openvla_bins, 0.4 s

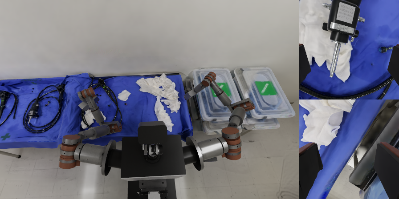R 328 -26 1326, -19 31 93, 81 -48 33, 51. L -475 49 1321, -5 27 96, 71 -67 22, 72. Camera 1321, 0 -49 -87

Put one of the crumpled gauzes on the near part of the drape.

83 142 152 108 132 165 177 128 128 128 128 128 128 255
